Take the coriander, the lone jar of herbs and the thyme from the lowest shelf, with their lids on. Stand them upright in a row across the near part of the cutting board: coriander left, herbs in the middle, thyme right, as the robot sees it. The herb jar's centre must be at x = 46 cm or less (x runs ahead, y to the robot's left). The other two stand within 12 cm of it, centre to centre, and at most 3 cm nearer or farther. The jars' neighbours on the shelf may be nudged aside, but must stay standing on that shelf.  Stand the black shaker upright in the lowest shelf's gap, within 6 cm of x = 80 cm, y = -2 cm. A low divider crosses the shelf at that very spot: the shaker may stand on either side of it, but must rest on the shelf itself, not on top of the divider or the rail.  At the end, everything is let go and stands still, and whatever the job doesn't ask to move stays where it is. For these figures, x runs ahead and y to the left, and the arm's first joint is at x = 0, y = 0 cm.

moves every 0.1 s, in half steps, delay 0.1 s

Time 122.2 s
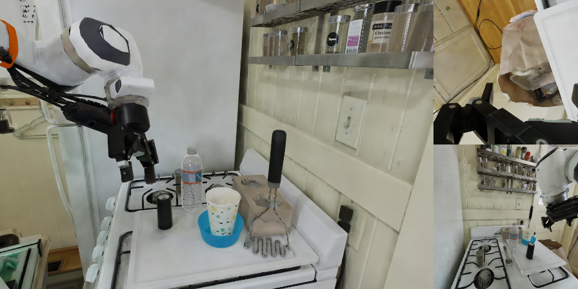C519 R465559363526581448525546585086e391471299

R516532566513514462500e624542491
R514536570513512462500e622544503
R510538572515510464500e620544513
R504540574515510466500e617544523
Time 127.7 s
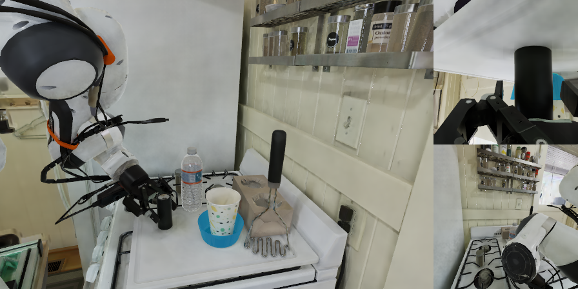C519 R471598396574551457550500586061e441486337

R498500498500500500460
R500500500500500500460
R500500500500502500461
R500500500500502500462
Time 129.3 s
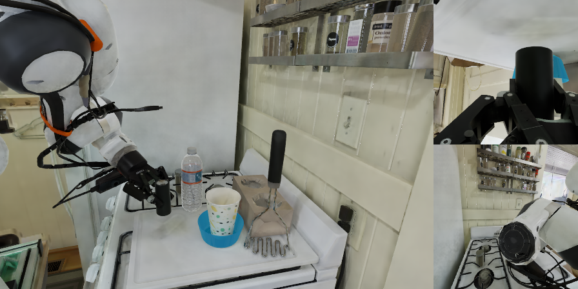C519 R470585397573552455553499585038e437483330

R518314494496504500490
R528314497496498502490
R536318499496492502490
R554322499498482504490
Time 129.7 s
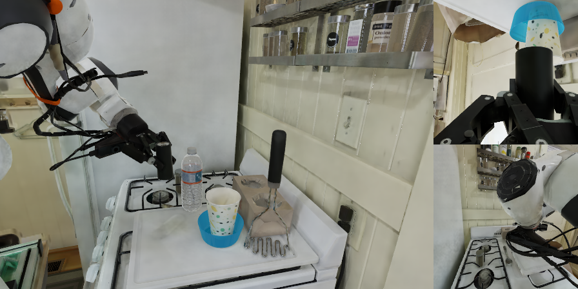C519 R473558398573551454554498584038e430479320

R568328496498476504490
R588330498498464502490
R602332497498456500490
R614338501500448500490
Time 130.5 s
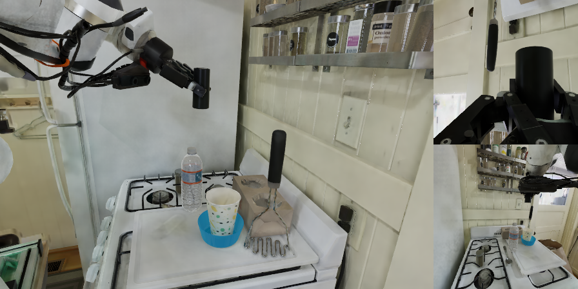C519 R498513401583554485518500598038e429492295

R624340507500434492490
R628342509500438490490
R634346510498444490490
R633372518498460490490
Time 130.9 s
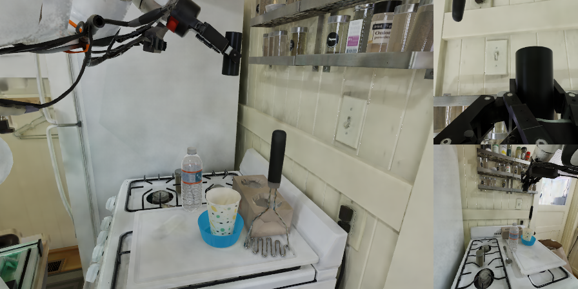C519 R515493403583555513486498599038e432503289

R629396529496474490490
R601424531496486490490
R579436524494494488490
R550446509494498486490
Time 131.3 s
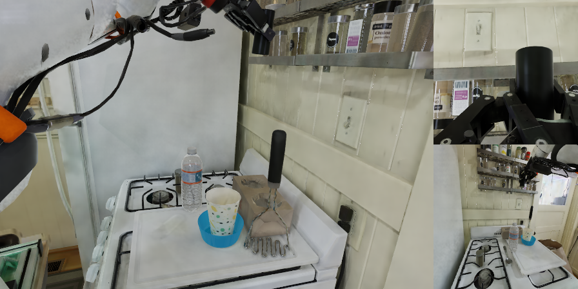C519 R531483407579556526472495596038e439507294

R534450495494500484490
R524452485492502484490
R520454481492504484490
R518456482492504484490
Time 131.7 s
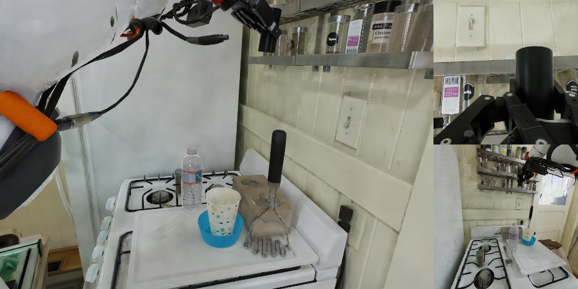C519 R535482410578556527470495595038e442507297

R516458482492504484490
R512466484494502486490
R508478486496502492490
R504488488
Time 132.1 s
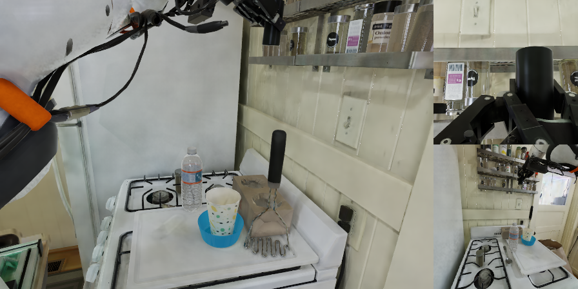C519 R536477409581553525471499596038e441505298

R502496494
hold
R500504502
R500504502
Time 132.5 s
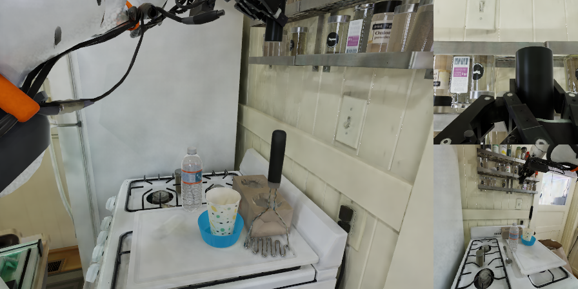C519 R537476407582552524472500596038e440504297

R500504502
R498504502
R498504502
R498504502
R498504502
R498504502
R498504502
R502502504502500496490
R508500506504502490490
R522494511505506476490
R532492513509508464490
R541490519513512452490
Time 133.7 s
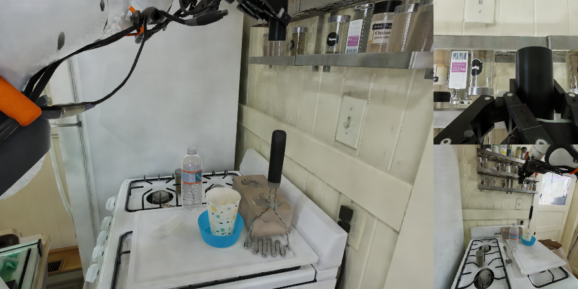C519 R540475408586546524472501596038e440504297

R543490519514514444490
R545490519516514440490
R543486521516512440490
R537484519517510446490
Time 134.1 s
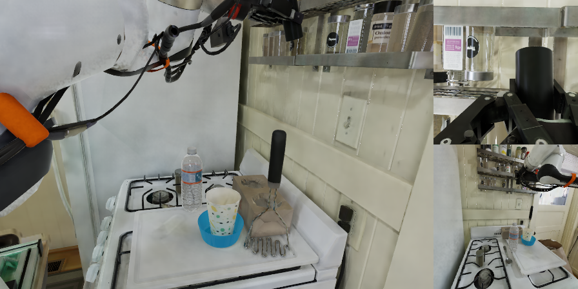C519 R548473411596518519480503598038e441507297

R532482517517510450490
R526494517513506466490
R525506519511504478490e499474520
R525516519508502488490e493464520
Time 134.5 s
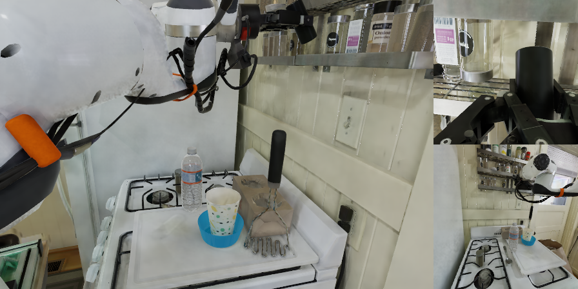C519 R555474413599495515485503599038e443509298

R528516515506502490490
R528514513504502492490
R530512515504502494490e487448528
R524504515502502508490e483438532
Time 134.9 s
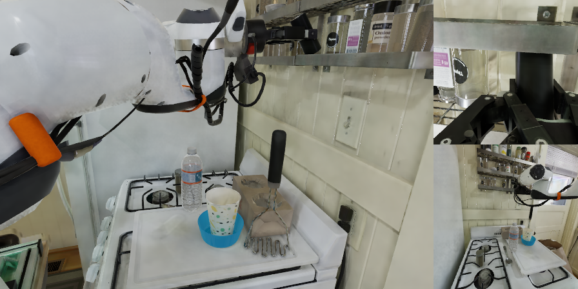C519 R559481414599493515485502599038e444507300

R520492513501502520490
R518488514499502536490
R518490516495502546490
R518492518491502550490
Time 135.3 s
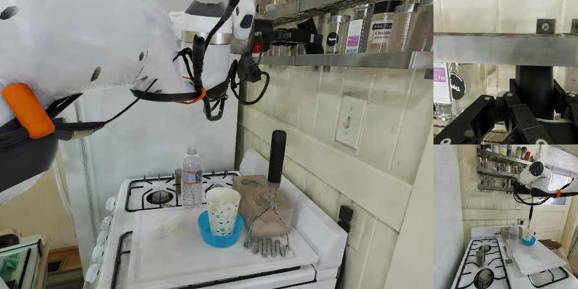C519 R562483415599505515485500599038e443503303

R518494518491502552490
R518494516491504552490
R518496516491504554490
R514498514491502546490
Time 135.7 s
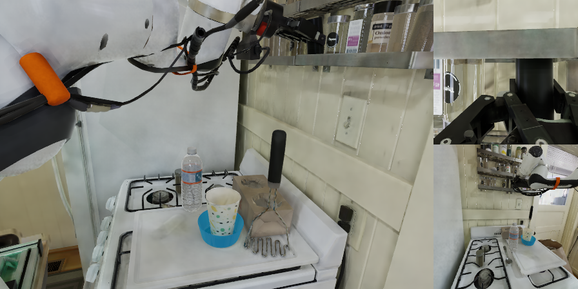C519 R565484416594532515485499599038e444499309

R510498514491502540490
R506506510493502528490
R502514506494502518490
R498514504496502510490
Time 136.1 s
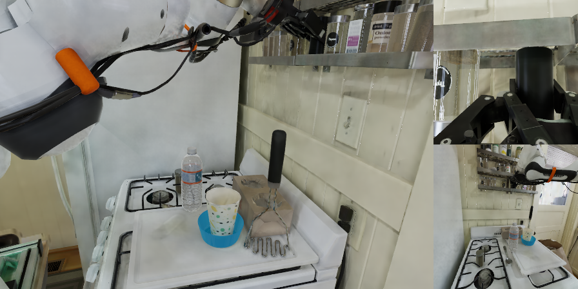C519 R567484418587548514484499599038e446498317

R496514500496502508490
R496512500496502508490
R496510500496502506490
R496510500496502506490
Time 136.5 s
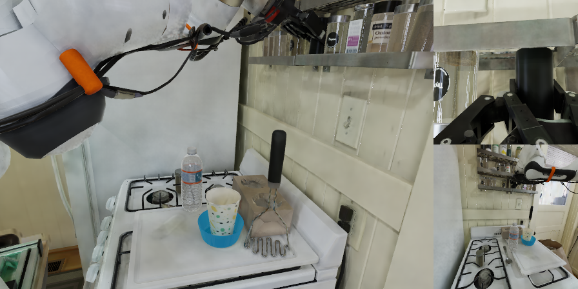C519 R567484418586549514484499599038e447498318

R494510502496502506490
R496508502498502506490
R496502502
hold
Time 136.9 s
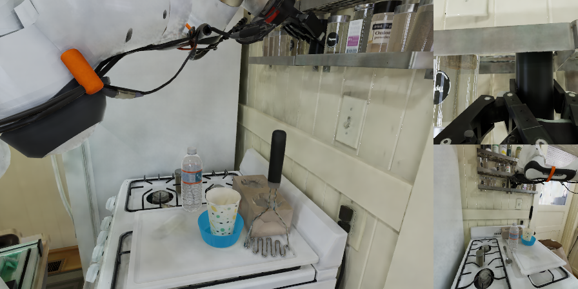C519 R567485418585551513485499599038e447498318

hold
hold
hold
hold
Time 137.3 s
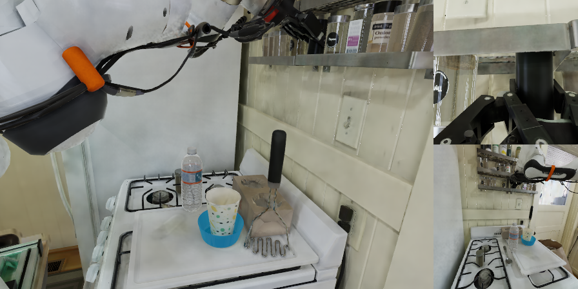C519 R567485418584552513485500599038e447497319

hold
R502500498500502500514
R502498498500502500508
R502498498500500500508
hold
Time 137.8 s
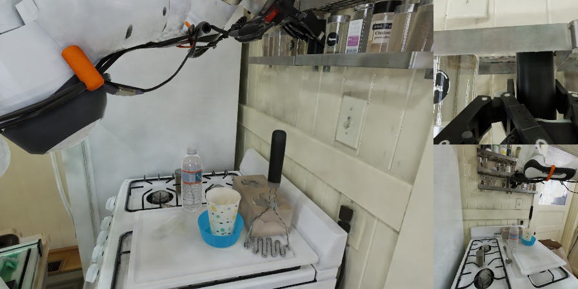C519 R567485418585552512486500599045e446497319

R488496500
R476492499
R448484493
R422476488
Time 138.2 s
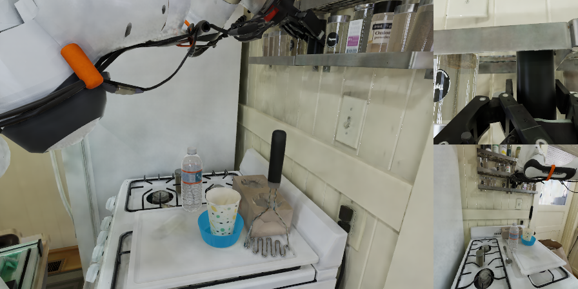C519 R566485418584552512486500599046e446496319

R417474464500498498529
R424474440500496498529
R456482409502490498527
R483488388502486498518
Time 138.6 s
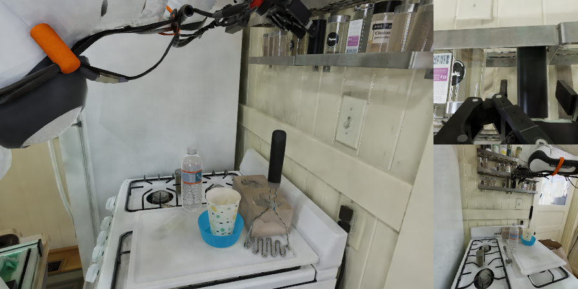C519 R557480414584553513484501599061e442494313

R501490384502480498510
R509490390506476498500
R506490418508476498500
R499490444508478496500
